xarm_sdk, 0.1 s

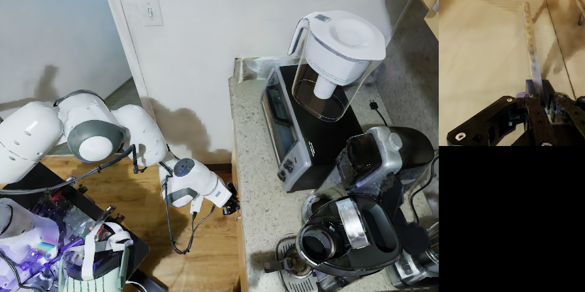R 504 -457 -188, 26 -48 -84, 88 48 0, 13. Camera 96 -637 937, 45 29 -84, 55 -84 0
arm.set_servo_cartesian([503.6, -457.2, -187.9, 179.7, 33.0, 118.3])
arm.set_gripper_position(124)

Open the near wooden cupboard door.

arm.set_servo_cartesian([495.1, -448.5, -188.8, 179.9, 32.2, 118.8])
arm.set_gripper_position(0)
